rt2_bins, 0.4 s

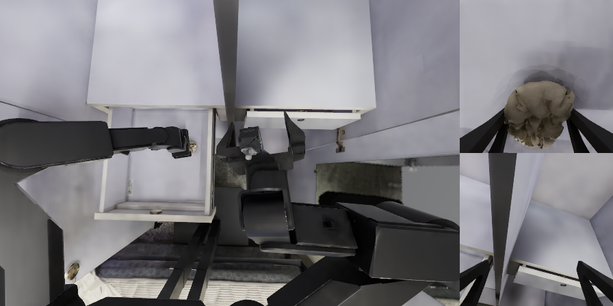R 421 -207 262, 93 3 -35, 14 -95 28, 99. L 427 48 -144, -1 2 -100, 98 19 0, 62. Camera 330 -160 590, 10 2 -99, 3 -100 -2

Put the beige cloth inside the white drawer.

0 128 128 128 128 128 128 2 128 128 129 128 128 128 200
